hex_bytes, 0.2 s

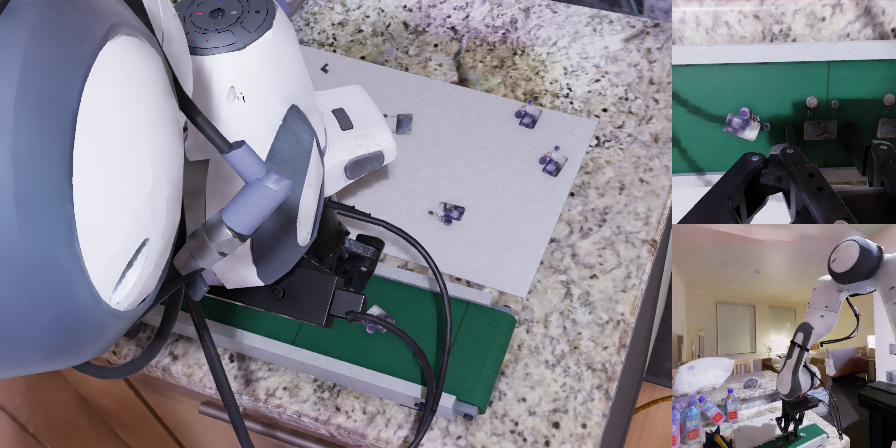R -150 818 450, 0 100 0, -93 0 38, 39. Camera 863, -14 84 52, 99 16 0

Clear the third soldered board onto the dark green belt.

7DD7EC7958008008008FB
